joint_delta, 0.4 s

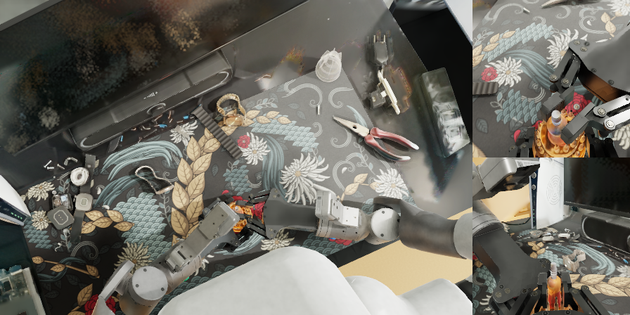R joints 0 44 -67 -77 28 -55 9, 259 -52 90, 49 87 8, 87 -49 0, 15. L joints -5 39 61 -105 -17 17 -11, 260 -50 35, 29 -78 -56, -94 -35 0, 50. Camera 106 20 1149, 22 -10 -97, -39 -92 0

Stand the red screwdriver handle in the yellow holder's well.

R498503501496496502498548 L500500500500500500500458
